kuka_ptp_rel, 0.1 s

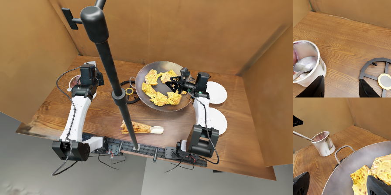R joints -10 78 59 -13 -72 -10, 350 -148 324, 44 89 -15, 82 -46 -35, 62. L joints 1 67 73 -42 -14 -7, 349 288 343, 79 26 -55, 29 -96 -4, 34. Camera -164 -45 984, 51 3 -86, 6 -100 0

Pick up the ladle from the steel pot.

R: PTP_REL {A1 1.09, A2 -0.04, A3 -0.02, A4 0.88, A5 0.31, A6 0.50}
R: GRIP(62.4)
L: PTP_REL {A1 0.69, A2 -0.93, A3 -0.46, A4 0.15, A5 0.45, A6 0.05}
L: GRIP(33.9)
